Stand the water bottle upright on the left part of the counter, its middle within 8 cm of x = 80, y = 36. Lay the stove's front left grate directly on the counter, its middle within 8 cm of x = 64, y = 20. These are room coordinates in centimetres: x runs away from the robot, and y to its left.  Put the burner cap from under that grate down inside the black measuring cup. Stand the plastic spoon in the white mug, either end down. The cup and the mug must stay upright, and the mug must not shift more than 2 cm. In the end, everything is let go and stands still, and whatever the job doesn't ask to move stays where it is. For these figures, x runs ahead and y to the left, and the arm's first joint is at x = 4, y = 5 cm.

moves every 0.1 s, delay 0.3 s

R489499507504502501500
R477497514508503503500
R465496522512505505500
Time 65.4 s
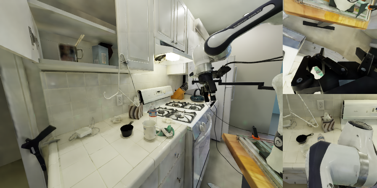C509 R596536375504594467470470410085e674432318

R458494525514507505500
R458494525513507505500
R457493526513508505500
R455493528513509506500
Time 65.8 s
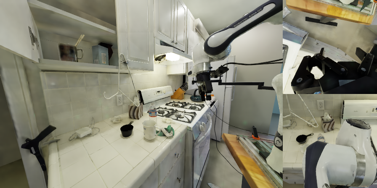C509 R589536380498597476468477408085e673431318

R457493527512509506500
R456493528512509507500
R455493528512509508500
R458493527511509508500
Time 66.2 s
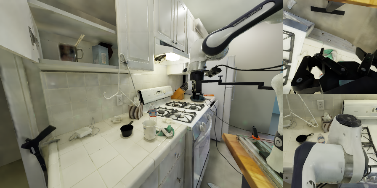C509 R577534387490599490462487408085e670430319

R457493527511509508500
R456493528511510509500
R458494527510509508500
R457495528510509509500
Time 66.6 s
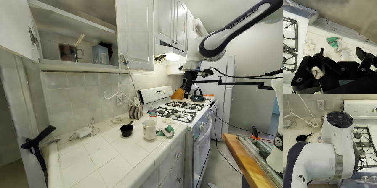C509 R565533394481598503456494410085e665429321

R456495530510509509500
R458496529509509509500
R458498530509509509500
R457499532509509509500
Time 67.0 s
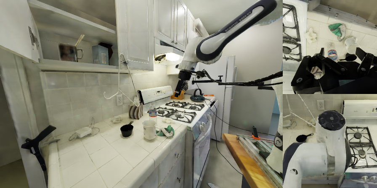C509 R554531401471595515449498414085e659427324

R459500532508508508500
R461504532507507506500
R465506531506505505500
R468507529505504504500
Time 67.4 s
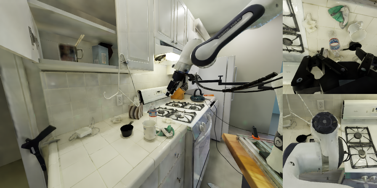C509 R542530407463590525442498418085e650426327

R472507526505504503500
R479505521504503502500
R482504517503502501500
R485504515
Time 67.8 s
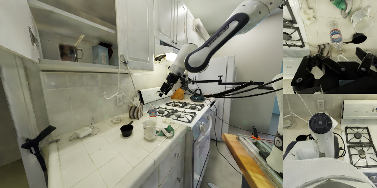C509 R534532413459586530439499421085e642426332

R487503514
R488503514
R488503513501501501500
R488503513
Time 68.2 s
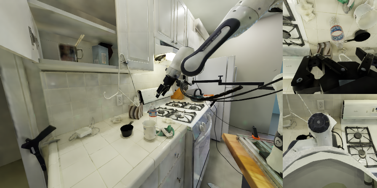C509 R530534416459586532438500421085e636427335

R488503513
R490502511
R492500509
R493499508
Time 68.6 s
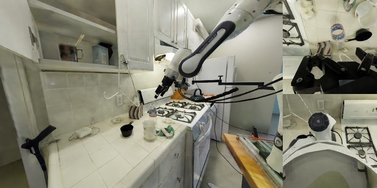C509 R528535418459586532438500421085e634427336

R494498507
R495497506
R495498506
R496498505
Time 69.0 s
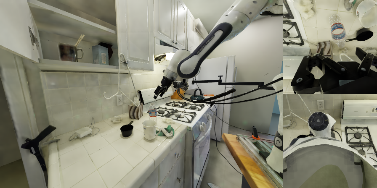C509 R527536419459586532438500421085e632428337

R497499504
R499500502
hold
hold
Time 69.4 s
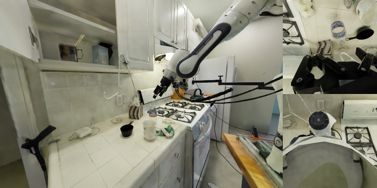C509 R526535420459585533437499422085e631428338

hold
hold
R494509497501499500475
R489516495501498500475
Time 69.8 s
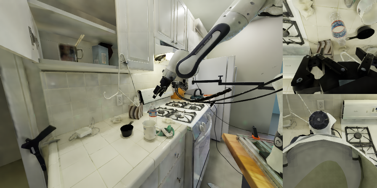C509 R526535420459585533437499422085e631428338

R489518495501498500478
R489521498500499500488
R490519501
R490517503
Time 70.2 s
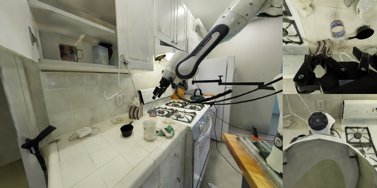C509 R524538419458585533438500421063e629428339

R491513503
R492511503
R493509503
R493508503
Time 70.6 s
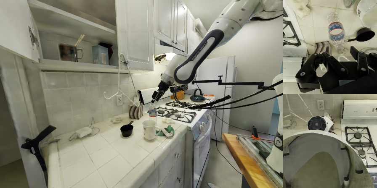C509 R522543419458585532439500421060e624430341

R493508503
R493508503
R494507503
R496504502
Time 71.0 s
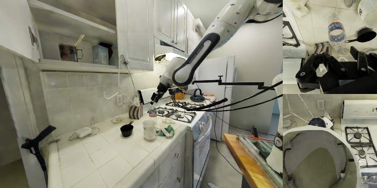C509 R520546420458585532438500421060e621431343

R497502502
R498500501
hold
hold
